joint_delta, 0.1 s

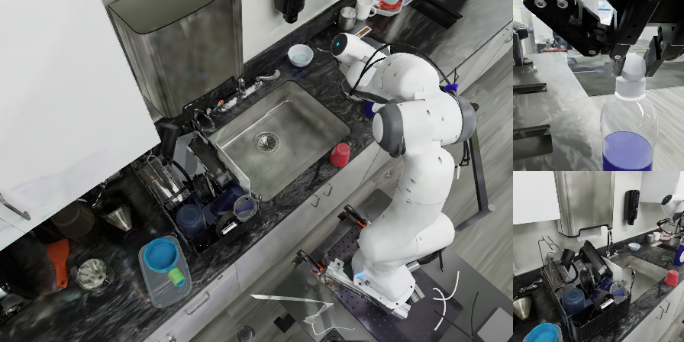R joints -30 19 -9 -108 -62 127 110, 435 -538 285, -26 -73 -63, -94 33 0, 26. Camera 46 510 1354, 34 -32 -89, -68 -73 0

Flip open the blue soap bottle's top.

R550510485468372443622474
